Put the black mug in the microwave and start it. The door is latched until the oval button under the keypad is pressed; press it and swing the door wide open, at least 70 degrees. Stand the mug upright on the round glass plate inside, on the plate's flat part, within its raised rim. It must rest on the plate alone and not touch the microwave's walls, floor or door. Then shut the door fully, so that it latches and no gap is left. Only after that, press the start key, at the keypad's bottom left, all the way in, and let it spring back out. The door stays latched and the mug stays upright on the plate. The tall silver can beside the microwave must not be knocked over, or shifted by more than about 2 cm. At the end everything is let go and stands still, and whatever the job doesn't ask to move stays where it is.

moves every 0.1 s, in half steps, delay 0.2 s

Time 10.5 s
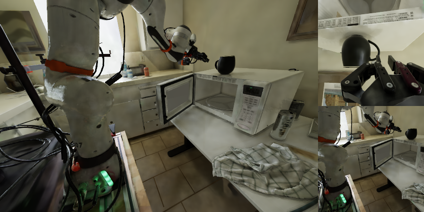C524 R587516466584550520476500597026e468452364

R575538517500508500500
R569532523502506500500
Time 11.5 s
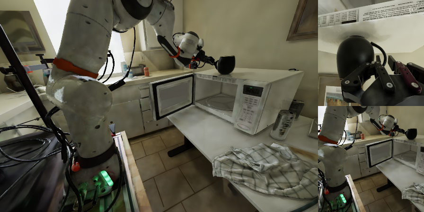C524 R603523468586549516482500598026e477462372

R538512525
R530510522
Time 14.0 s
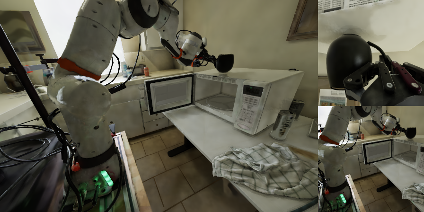C524 R607521473584551519479498598012e480465373

R485476479
R489480483
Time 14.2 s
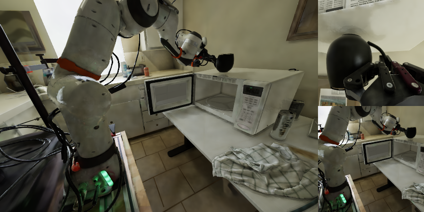C524 R606521472584551518480498598012e479464373

R495486490
R500494494
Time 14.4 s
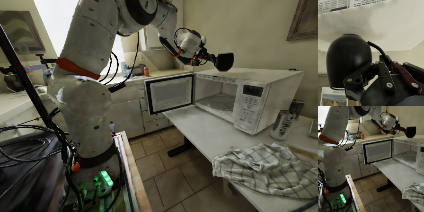C524 R604518471584551517481499598012e478462372

R504500498
R506504500
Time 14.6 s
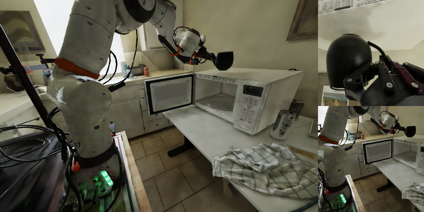C524 R604518470584551516481500598012e477462371

R506502504
R506500506
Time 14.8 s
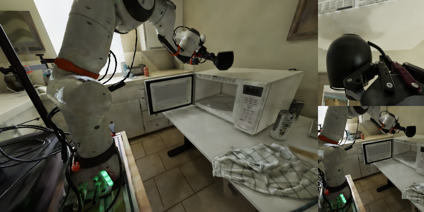C524 R604518469585551516481500598012e477462371

R505500508
R505500508
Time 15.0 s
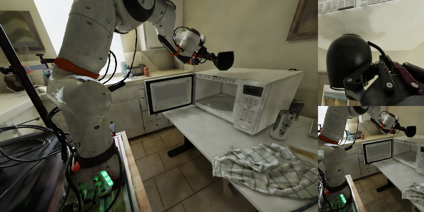C524 R604518469585551516481501598012e477462371

R506500506
R506500506
R506500506
R492498497504484500490
R479498490504470500490
R460498473504454502490
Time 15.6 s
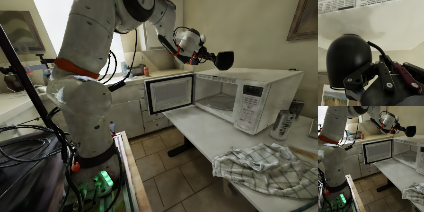C524 R604518471585550519477501597012e477462371

R441498450504442504490
R425494434502436504490
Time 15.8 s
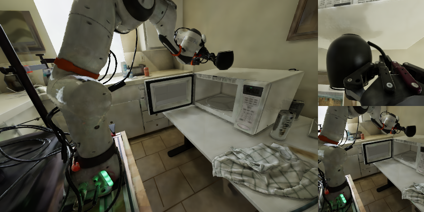C524 R603518471582549530465500594012e478460369

R413490428502434504490
R397488426502434506490
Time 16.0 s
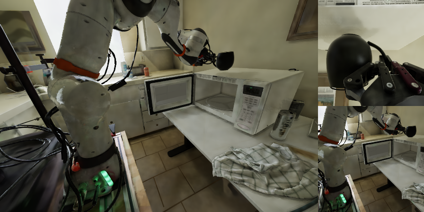C524 R599518467575548544449500586012e478458364

R389486430501434508490
R367486428501438508490
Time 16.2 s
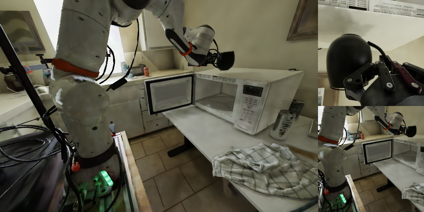C524 R593518462566550557435500576012e479456360

R351484425498442506490
R337500424493460508490
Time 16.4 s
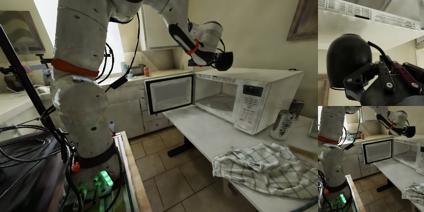C524 R588518459557551565426498567012e478454357

R331510426491476507490
R362554446494492506490
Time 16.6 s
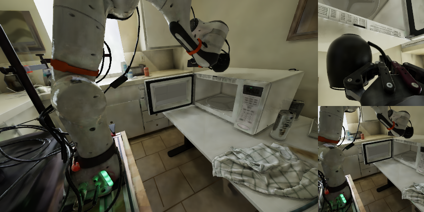C524 R576520453546554571417498556012e476451353

R388594464494502506490
R425636483496510506490
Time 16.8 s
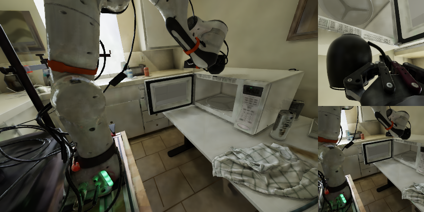C524 R568523449543555571416498553012e472448349

R451668490492514505490
R466680494492514505490
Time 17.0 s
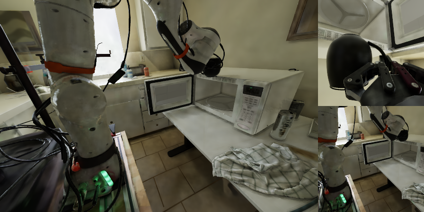C524 R564529449544556570416497555012e471447350

R482678497492514503490
R502668502496514500490
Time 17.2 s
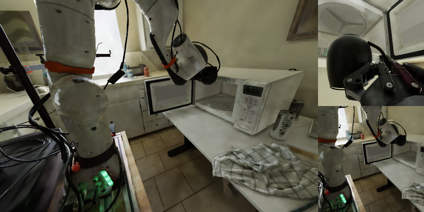C524 R560547449545560566419496559012e472450355

R518658507498514498490
R550634524502516494490e555598598
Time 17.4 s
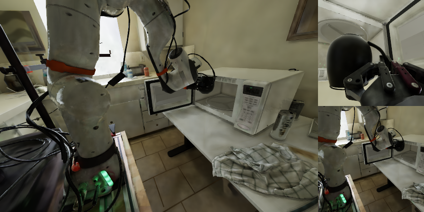C524 R559558450546562564421496561012e474453361

R579612540505516490490
R612570560509516487490
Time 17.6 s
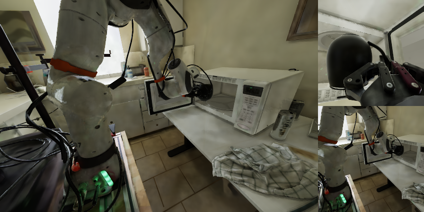C524 R561573451548563560424497565012e478461370

R631538576513516485490
R642512582515516483490
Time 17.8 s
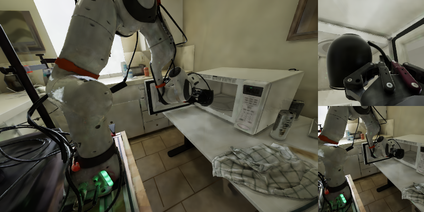C524 R566579453551563559426498567012e480467375

R646502583517516483490
R647502581517516485490e560608524
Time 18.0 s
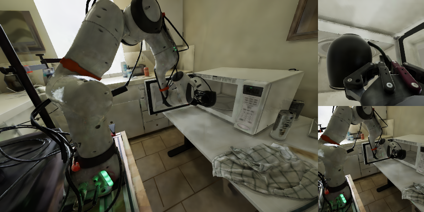C524 R574581459555560559428499569012e483474379

R645504577517516487490e561614518
R634508566515514491490
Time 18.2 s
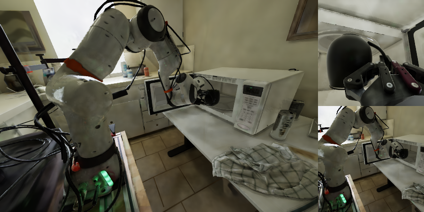C524 R586581466560555558430499572012e487483383

R622510555511512491490
R611514544509510493490
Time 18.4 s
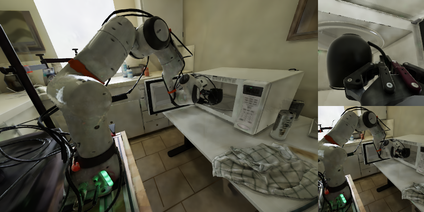C524 R592581470562553558432498573012e490488383

R601518539508508495490
R580522528508506497490
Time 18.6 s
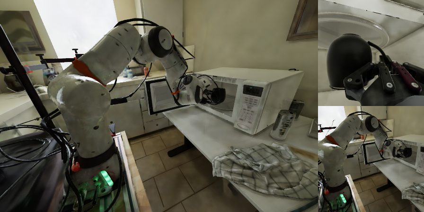C524 R600583474564552557433499575012e493496384

R563524519508506499490
R546528507506506498490
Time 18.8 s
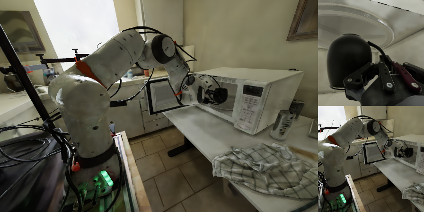C524 R605585477564551557434499575012e495501384

R532528502506504498490
R524518500506504498490
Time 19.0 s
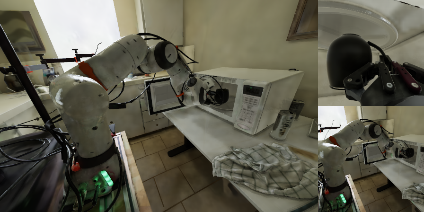C524 R607587478565551557434499575012e496505384

R522510496506504500490
R519510489504506502490
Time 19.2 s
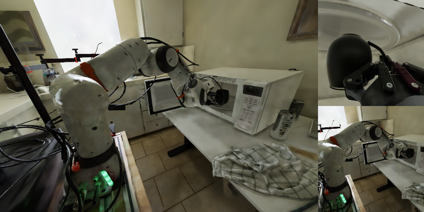C524 R607588479565550558434499575012e497507384

R517510487504506502490
R515510487504506502515
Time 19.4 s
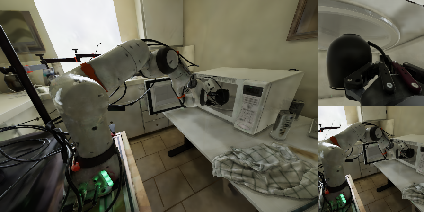C524 R608588479565549558434499575012e497508384

R515510485504506502515
R513510487502504502515
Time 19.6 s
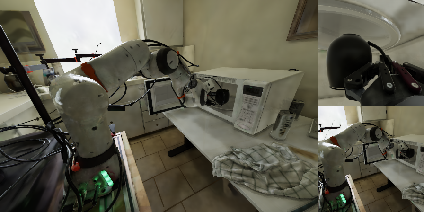C524 R608588479565549558434499575016e497509384

R507512488502504502506
R503510492
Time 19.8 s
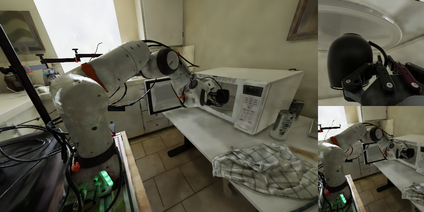C524 R610588478566549558435498576027e498509384

R500508496
R498504498
